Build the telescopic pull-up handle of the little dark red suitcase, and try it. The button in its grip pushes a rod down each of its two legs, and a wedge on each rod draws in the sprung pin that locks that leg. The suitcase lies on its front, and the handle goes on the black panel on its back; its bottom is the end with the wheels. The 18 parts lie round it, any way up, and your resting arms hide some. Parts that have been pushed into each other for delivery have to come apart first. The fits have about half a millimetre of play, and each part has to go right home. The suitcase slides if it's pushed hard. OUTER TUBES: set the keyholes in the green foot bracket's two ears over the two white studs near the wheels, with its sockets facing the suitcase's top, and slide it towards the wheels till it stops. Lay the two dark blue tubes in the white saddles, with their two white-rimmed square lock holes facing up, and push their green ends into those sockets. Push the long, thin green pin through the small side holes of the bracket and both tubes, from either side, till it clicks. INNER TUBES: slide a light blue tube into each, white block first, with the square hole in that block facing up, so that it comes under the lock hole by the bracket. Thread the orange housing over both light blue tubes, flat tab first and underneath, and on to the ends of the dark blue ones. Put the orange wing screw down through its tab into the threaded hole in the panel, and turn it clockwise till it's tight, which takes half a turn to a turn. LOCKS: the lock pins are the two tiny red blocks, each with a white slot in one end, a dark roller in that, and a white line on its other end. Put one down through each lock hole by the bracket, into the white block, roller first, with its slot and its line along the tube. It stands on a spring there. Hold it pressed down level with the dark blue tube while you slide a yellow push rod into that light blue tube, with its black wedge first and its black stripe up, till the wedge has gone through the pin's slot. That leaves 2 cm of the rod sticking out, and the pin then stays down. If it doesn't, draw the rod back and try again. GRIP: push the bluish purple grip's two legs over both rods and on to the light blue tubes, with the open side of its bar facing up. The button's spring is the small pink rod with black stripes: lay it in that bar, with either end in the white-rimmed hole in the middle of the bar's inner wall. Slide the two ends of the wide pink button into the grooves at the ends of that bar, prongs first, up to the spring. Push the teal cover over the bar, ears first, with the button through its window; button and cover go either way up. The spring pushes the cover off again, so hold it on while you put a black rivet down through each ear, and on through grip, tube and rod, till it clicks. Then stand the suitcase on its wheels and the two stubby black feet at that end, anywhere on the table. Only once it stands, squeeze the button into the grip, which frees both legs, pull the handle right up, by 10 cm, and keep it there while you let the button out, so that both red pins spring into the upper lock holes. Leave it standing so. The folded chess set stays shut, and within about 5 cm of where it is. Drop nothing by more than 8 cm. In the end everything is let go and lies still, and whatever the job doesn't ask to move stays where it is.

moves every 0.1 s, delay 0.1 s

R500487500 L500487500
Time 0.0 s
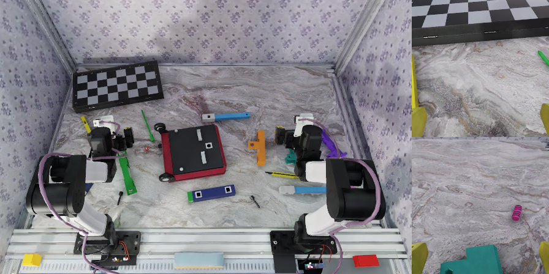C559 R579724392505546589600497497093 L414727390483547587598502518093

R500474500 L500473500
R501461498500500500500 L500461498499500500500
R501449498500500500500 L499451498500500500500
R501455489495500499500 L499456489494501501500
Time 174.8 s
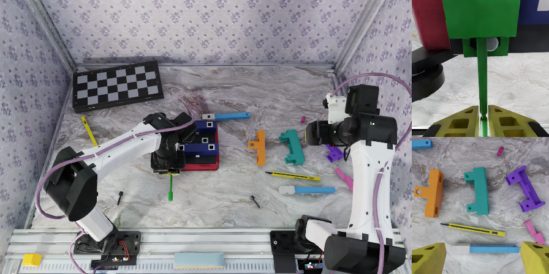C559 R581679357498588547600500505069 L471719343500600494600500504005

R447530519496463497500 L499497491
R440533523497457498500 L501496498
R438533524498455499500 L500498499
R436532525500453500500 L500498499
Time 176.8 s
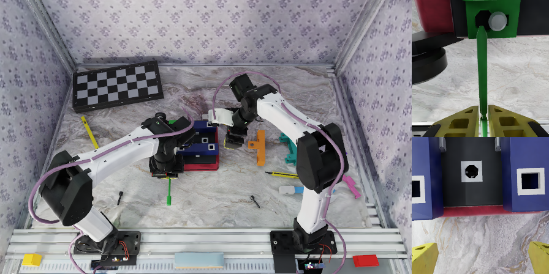C559 R516716380459591504500496600076 L471719340501600495600500504005

R494510491495497502500
R495509492496497501500
R497505494497498501500
R498501497
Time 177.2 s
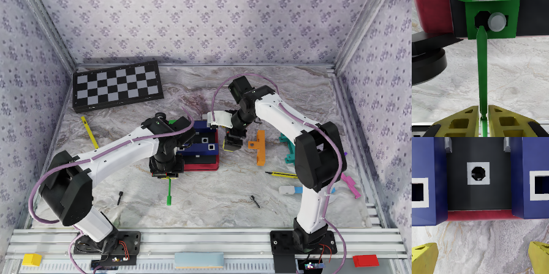C559 R514719378458591500498499600076 L471719341501600495600499504005

hold
hold
hold
hold
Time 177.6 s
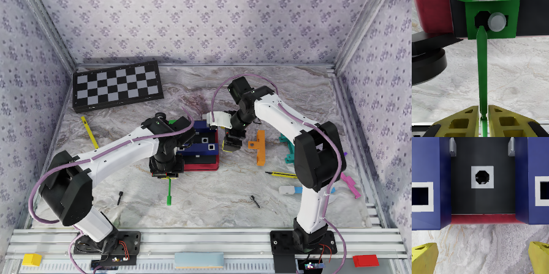C559 R514719377457590499497500600076 L471719341501600495600499504005

R496501500
R492501500
R489501500
R488499502
R489496505
R490493507
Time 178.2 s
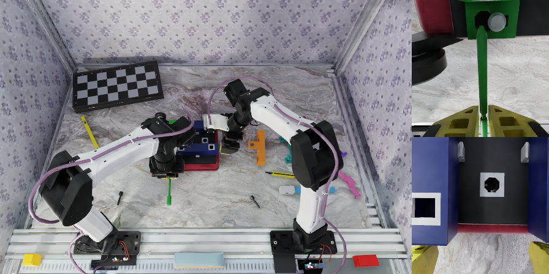C559 R511721375458591496495502600076 L471719341501600495600499504005

R490491508502502501500
R489490508503502501500
R491491508502502501500
R493492507502502501500
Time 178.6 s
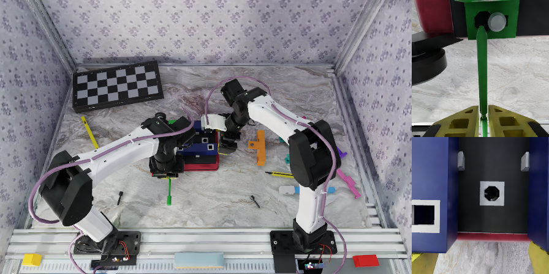C559 R510721376458591496494502600076 L471719341501600495600499504005

R495492507502502501500
R495492506502502501500
R495492506502502501500
R495492506502502501500
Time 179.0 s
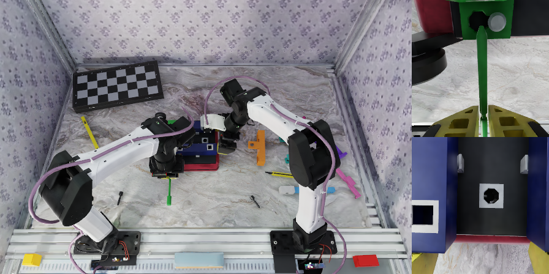C559 R509720376458591496495502600076 L471719341501600495600499504005

R496493506
R497495505
R498497503
R498498502
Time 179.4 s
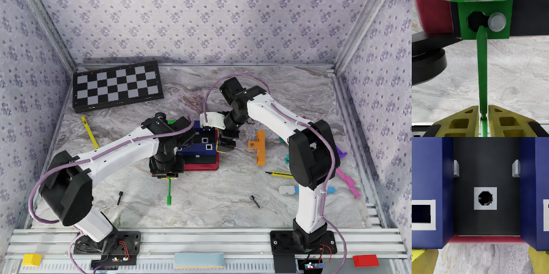C559 R509719377458591497496501600076 L471719341501600495600499504005

R498498502
R498498502
R498499501
R498499501
R498499501
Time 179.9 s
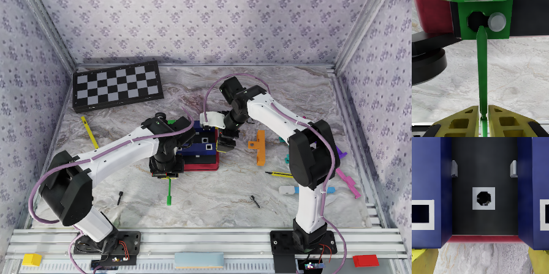C559 R509719377458591498497501600076 L471719341501600495600499504005

R498499501
R498499501
R498499501
R498499501
R498499501
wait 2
R509495501500501501500
R521492502
R531486499500504506500
R539481494499507510500
R547473482498510519500
R547467471498511527500
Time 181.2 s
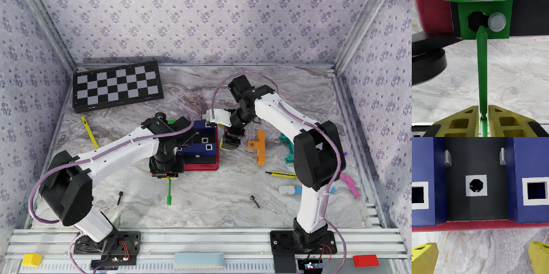C559 R516716378450587501504501600076 L471719341501600495600499504005

R535466456498506535500
R521468447499501540500
R498480444501494538500
R481489446504489534500
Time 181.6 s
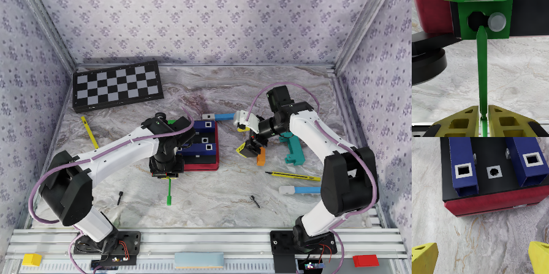C559 R525709367427568505511505599076 L471719341501600495600499504005

R475495458505489526500
R476498470506491519500
R483497482505495513500
R489498489504497509500
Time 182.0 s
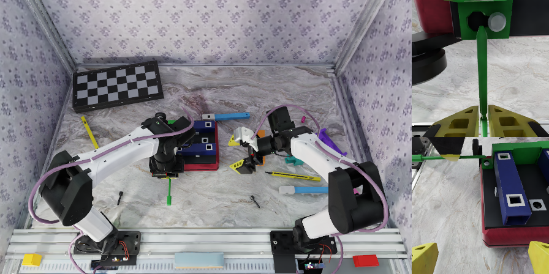C559 R517709355412548497498503600076 L471719341501600495600499504005

R497498493502500505500
R502499493500501503500
R506502492
R507504490497502500500
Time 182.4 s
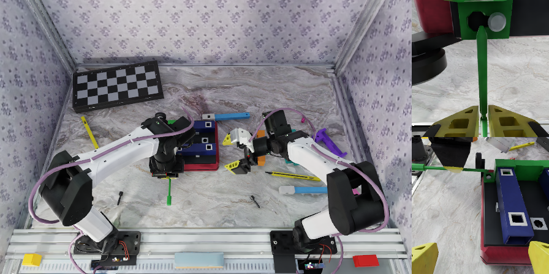C559 R513707355410542497496497600076 L471719341501600495600499504005

R508505490497501500500
R508505489496501500500
R507503492497501500500
R505502495
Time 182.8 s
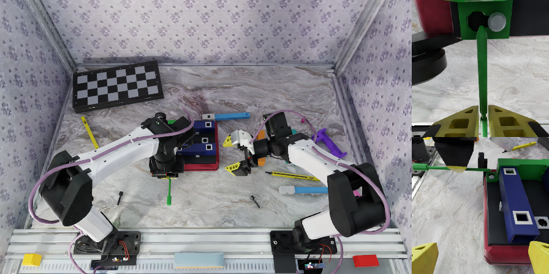C559 R514708354409542497496498600076 L471719341501600495600499504005

R504502497
R503502498
R503502499
R502501499
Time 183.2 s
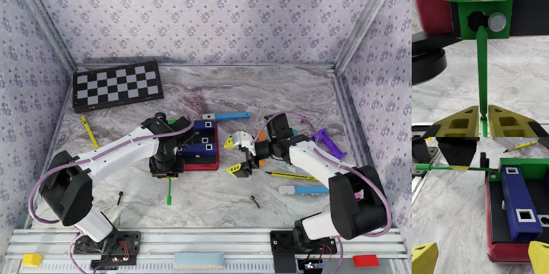C559 R515708353409542497496500600076 L471719341501600495600499504005

hold
hold
hold
hold
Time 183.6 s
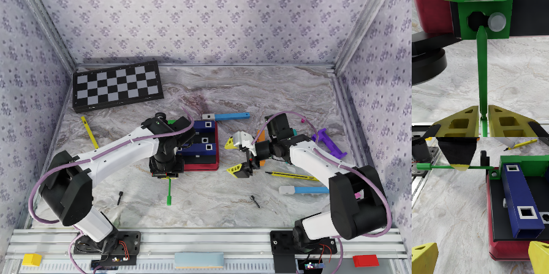C559 R515709352409542496497501600076 L471719341501600495600499504005

L498500504502500501496
L497501508503500502496
L497501508503500502496
L497501507503500502496
L498501505
L499500505
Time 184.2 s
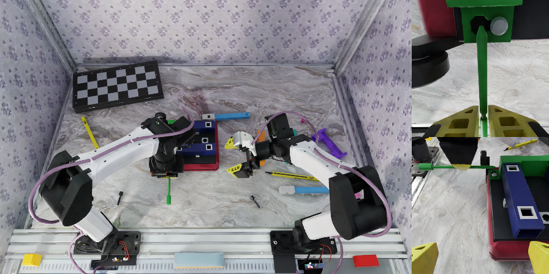C559 R515708352409542496497501600076 L470719341500600496600500504005

L499500505
L499501504
L499500504
L500500503
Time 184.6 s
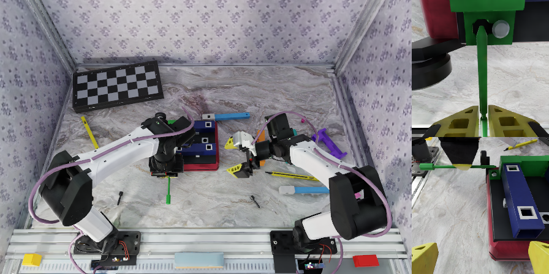C559 R515708352409542496496501600076 L470719342499600497600501504005

L500500502
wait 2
L501500503
L501500504
L501500506
L501500508
L501500510
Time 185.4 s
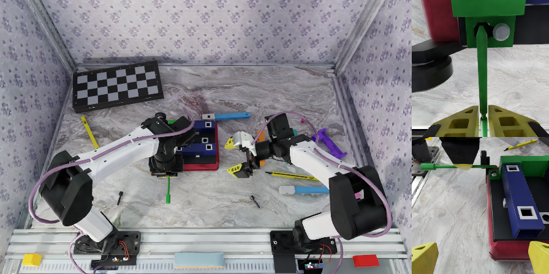C559 R515708352409542496496501600076 L470719342499600498600502504005

L502500510
L502500510
L502500510
L501500508
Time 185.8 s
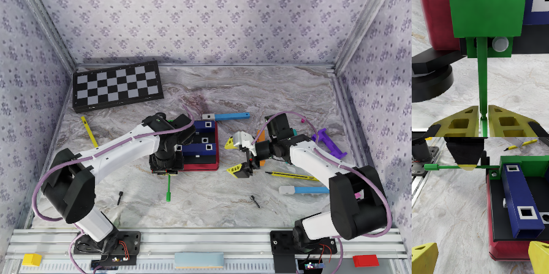C559 R515708352409542496496501600076 L470719344499600498600502504005

L501500506
L501500505
L501500504
L501500504
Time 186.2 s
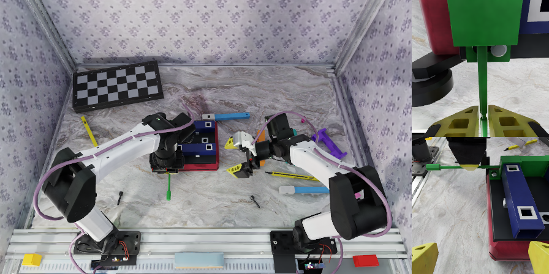C559 R515708352409542496496501600076 L470719345499600498600501504005

L500500503
hold
hold
hold
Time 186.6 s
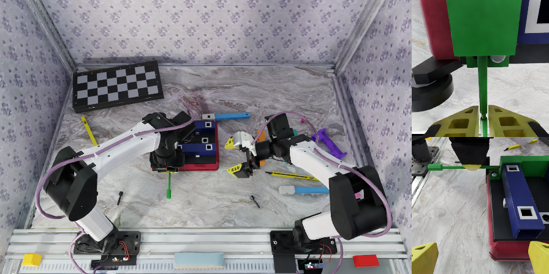C559 R515708352409542496496501600076 L470719346499600498600501504005

hold
L500500504
L500500508
L500500513
L499500516
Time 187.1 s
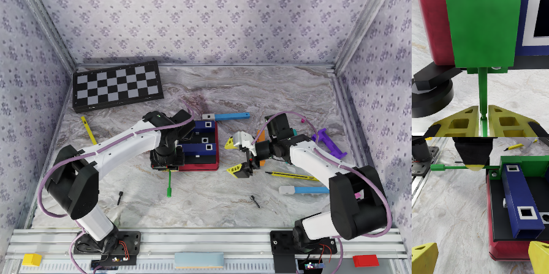C559 R515708352409542496496501600076 L470719349499600498600501504005

L499499516
L499500514
L499500507
hold
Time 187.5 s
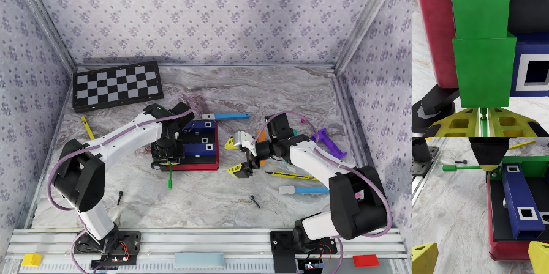C559 R515708352409542496496501600076 L470719355499600499600501505005

L499500497
L499500497
L499500497
L499500497
L499500497
L499500497
L499500497
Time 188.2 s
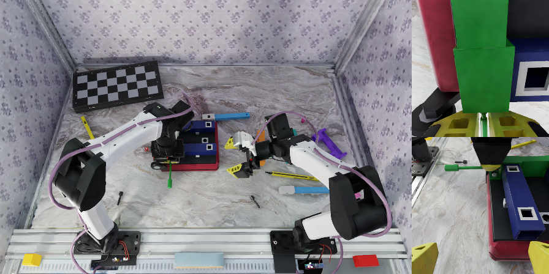C559 R515708352409542496496501600076 L470719355499600499600501504005

L499500498
L499500498
L499500498
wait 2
R513495502497508495500 L500500499500500500526
R526489504494516491500 L500500499500500500526
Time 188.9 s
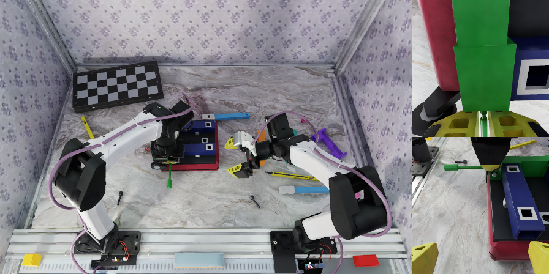C559 R515708352409542497497501600076 L470719354499600498600501503008

R545482505489528485500 L500500499500500500518
R557481505484536480500
R565482504478542478500
R569486502475546478500
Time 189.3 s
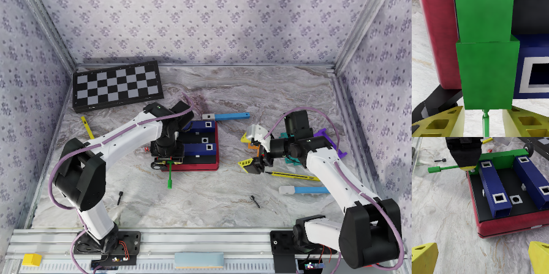C559 R530696356417552522527501596076 L470719354498600498600502503029

R572491499472548479500 L501487501
R573493496472549481500 L501473501
R573492496473551482500 L505465490497502498471
R574490495475552483500 L507466476494504498471
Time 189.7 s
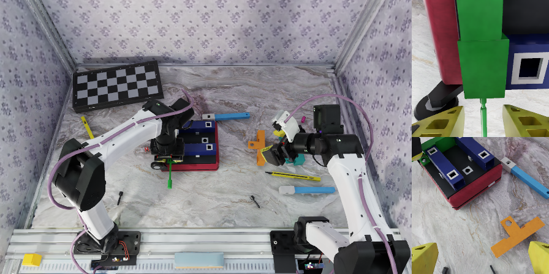C559 R551688358443569544568509573076 L471713355500600499600500503011

R572489494477551485500 L508476452487507499489
R571489494480550486500 L512481434483510500500
R563493494482545488500 L508487425486509504500
R557497495483540489500 L502492423490507508500
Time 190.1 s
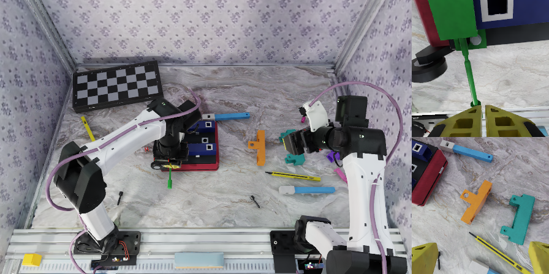C559 R569679358474580554594507535076 L475708341496599487600502492000

R546500496486533491500 L490507434502502514500
R539501496488527492500 L480521446512498519500
R527503496491519494500 L477528470525494518500
R520505497493513495500 L481529493535492513500
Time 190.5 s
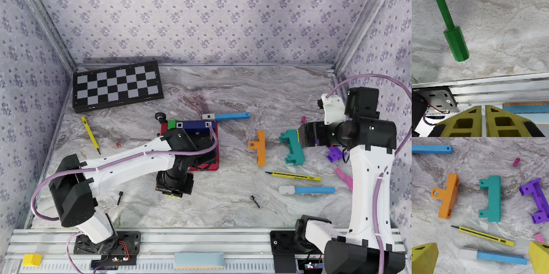C559 R578677358490585551599504513076 L474712320481598488597517483000

R514506498494509496500 L490524511539490504500
R512505500495507496500 L497519519539491498500
R511505501496506496500 L501513523534492494500
R511504501496506497500 L503510523530493493500
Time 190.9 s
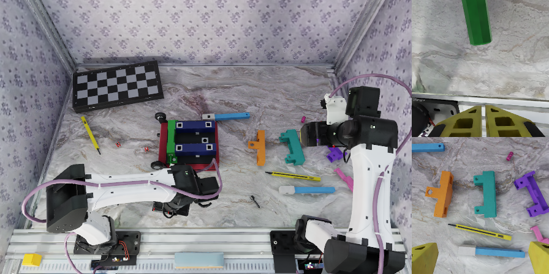C559 R580678357494587549600503507076 L469721318470593520595532493000

R509503501497505497500 L503506525522494493500
R506501500498503498500 L502505526515495494500
R504500500 L501503525511497495500
R501500500 L499504524508498496500
